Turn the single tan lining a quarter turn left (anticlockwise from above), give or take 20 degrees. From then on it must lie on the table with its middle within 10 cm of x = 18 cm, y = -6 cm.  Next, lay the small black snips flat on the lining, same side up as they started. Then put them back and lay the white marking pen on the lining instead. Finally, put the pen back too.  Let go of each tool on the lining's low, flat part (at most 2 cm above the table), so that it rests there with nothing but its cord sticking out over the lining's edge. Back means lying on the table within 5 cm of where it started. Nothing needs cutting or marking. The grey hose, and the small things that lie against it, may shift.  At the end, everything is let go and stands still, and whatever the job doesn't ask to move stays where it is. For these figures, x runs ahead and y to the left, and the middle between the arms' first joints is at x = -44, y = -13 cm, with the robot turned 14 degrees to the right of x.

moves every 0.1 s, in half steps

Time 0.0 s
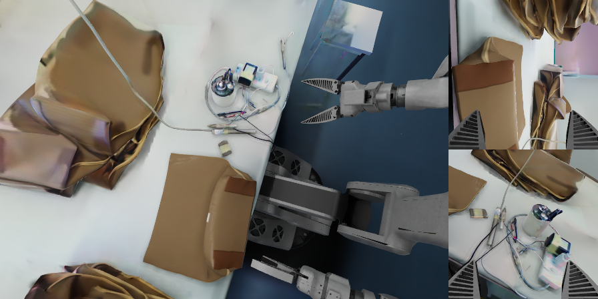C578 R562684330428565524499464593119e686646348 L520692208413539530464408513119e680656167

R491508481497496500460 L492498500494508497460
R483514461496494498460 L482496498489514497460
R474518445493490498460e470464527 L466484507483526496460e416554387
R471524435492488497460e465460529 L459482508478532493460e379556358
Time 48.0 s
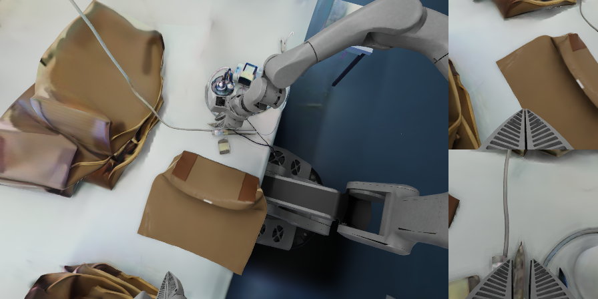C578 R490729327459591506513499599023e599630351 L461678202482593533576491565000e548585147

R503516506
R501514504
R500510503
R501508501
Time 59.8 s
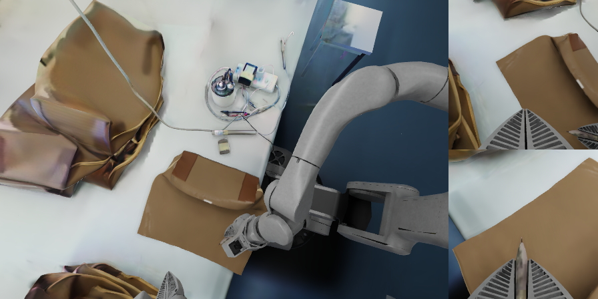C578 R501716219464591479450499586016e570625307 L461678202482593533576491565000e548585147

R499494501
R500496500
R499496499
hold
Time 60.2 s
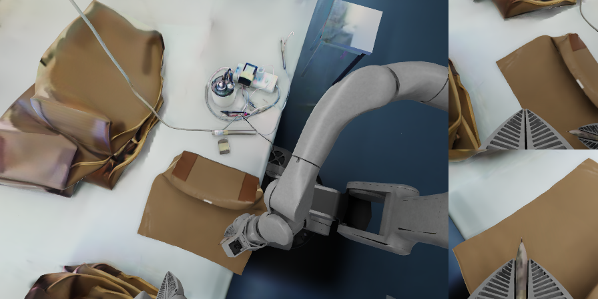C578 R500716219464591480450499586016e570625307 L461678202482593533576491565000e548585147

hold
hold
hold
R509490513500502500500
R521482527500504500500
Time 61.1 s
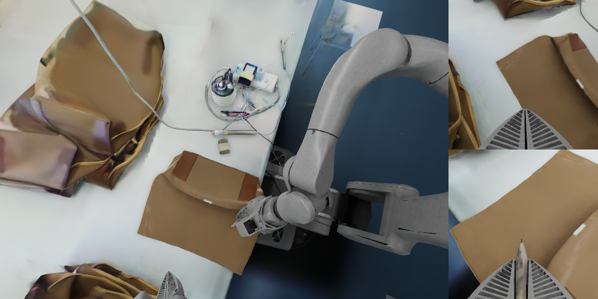C578 R510708236463591483458500591016e575619325 L461678202482593533576491565000e548585147

R490472644500522503500
R470488646501522501500
R461502644501522501500
R456508642501520501500
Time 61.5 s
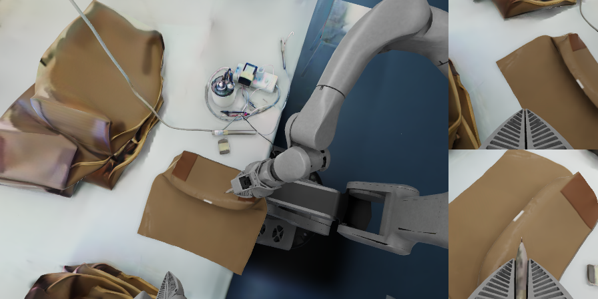C578 R505705264460591489472500596016e585616341 L461678202482593533576491565000e548585147

R458512644500520500500
R458510644500520500500
R458514644501520501500
R458518644501520501500
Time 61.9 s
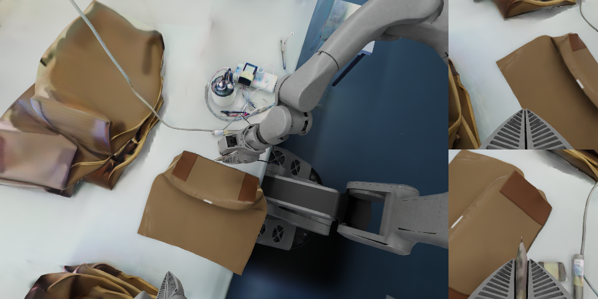C578 R497707291458591494485500599016e592617349 L461678202482593533576491565000e548585147

R461528641501520499500
R465538640501520499500
R467550633501518499500e514546506
R470558627500518497500e507554499
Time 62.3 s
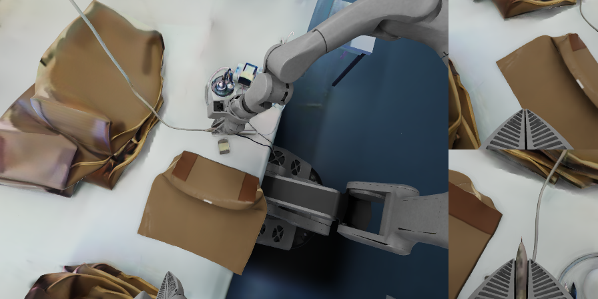C578 R487712318457590500498499600016e596621351 L461678202482593533576491565000e548585147

R487586587499512496500
R493596549500506497500
R496578517
R501560507
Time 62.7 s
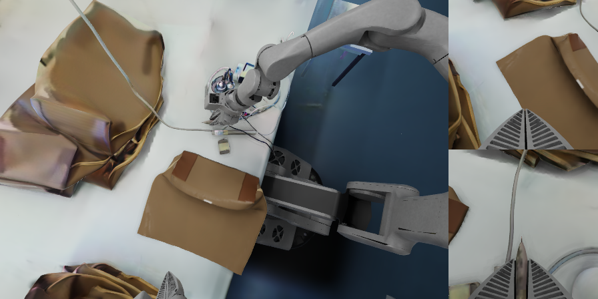C578 R485725327458591501503500600016e595629349 L461678202482593533576491565000e548585147

R501542501
R503534503e503526494
R501520501e502520496
R507516502
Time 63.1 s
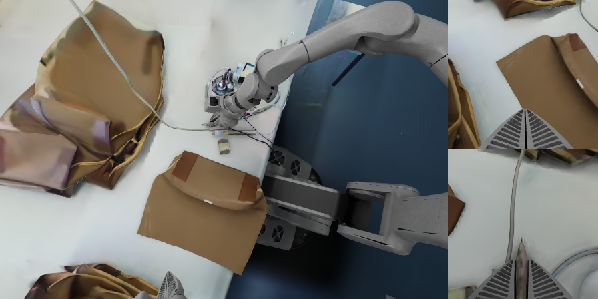C578 R485731326458591501503500600016e595632348 L461678202482593533576491565000e548585147

R505510506
R503506506
R503506506
R503504503
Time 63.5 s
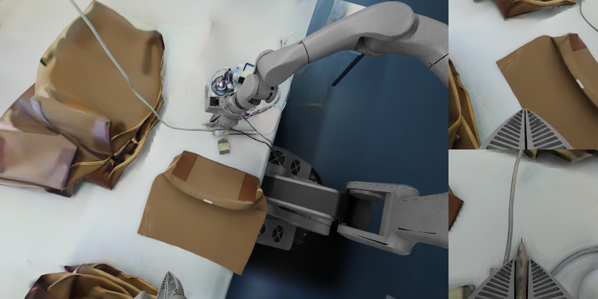C578 R485731327458591501503500600016e595633348 L461678202482593533576491565000e548585147

hold
hold
hold
hold
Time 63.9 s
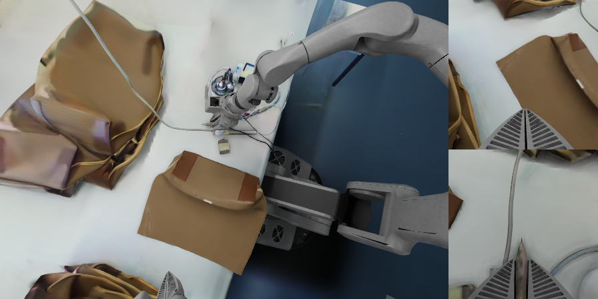C578 R485732327458591501502500600016e595633348 L461678202482593533576491565000e548585147

R500500500500500500514
R500498500500500500508
R503480500
R506462500
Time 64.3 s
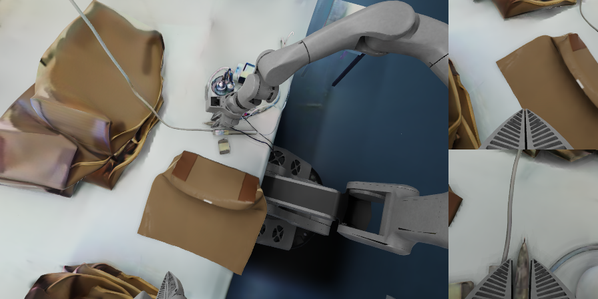C578 R486730327459591502502499600024e597632350 L461678202482593533576491565000e548585147

R520432495
R538414495500498503500
R575414494500496508500
R607422492498494510500e617494564
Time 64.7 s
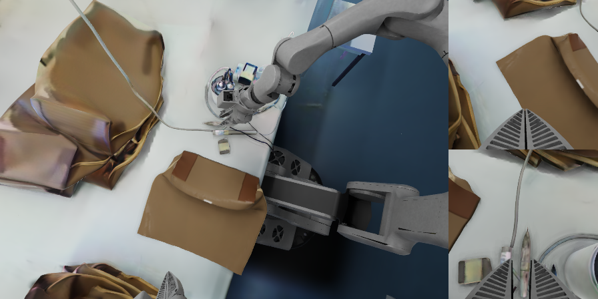C578 R497715325455589501499499600024e607627357 L461678202482593533576491565000e548585147

R614434494498496510500e623504553
R619460497497496506500
R595470495498498504500
R567470496498500504500
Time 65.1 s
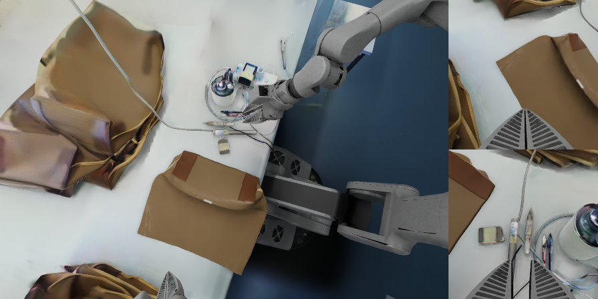C578 R518706324452588499496498600024e628627364 L461678202482593533576491565000e548585147

R530478497
R506488500
R497494497
R497494494
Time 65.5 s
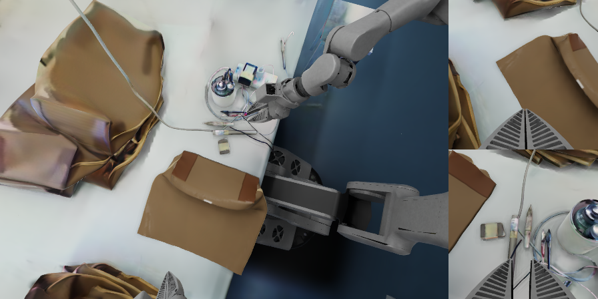C578 R521705325451587499496499600024e632626365 L461678202482593533576491565000e548585147

R497494494
R497496497
hold
hold
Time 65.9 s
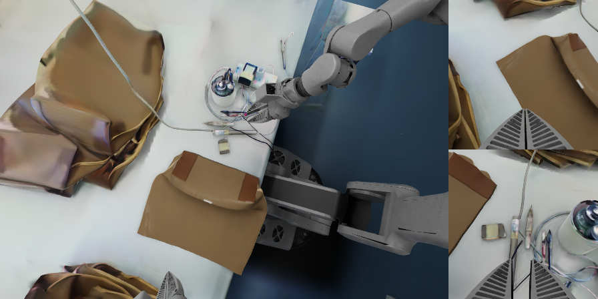C578 R520704324451587499496499600024e632626365 L461678202482593533576491565000e548585147

hold
hold
hold
hold
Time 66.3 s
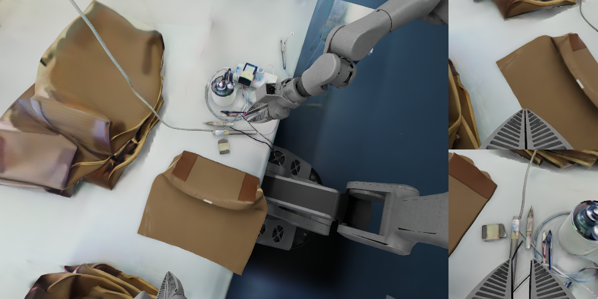C578 R520704324451587499496499600024e632626365 L461678202482593533576491565000e548585147

hold
hold
hold
hold
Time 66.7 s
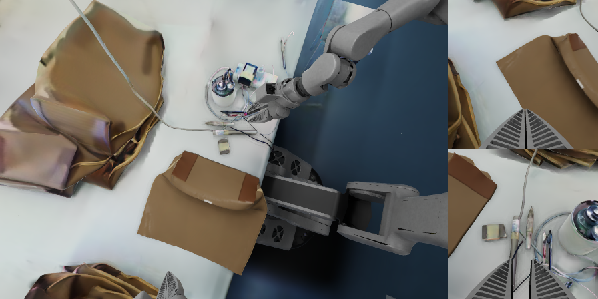C578 R520704324451587499496499600024e632626365 L461678202482593533576491565000e548585147

hold
hold
hold
hold
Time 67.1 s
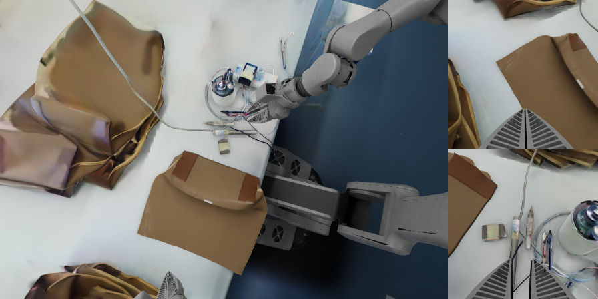C578 R520704324451587499496499600024e632626365 L461678202482593533576491565000e548585147

done
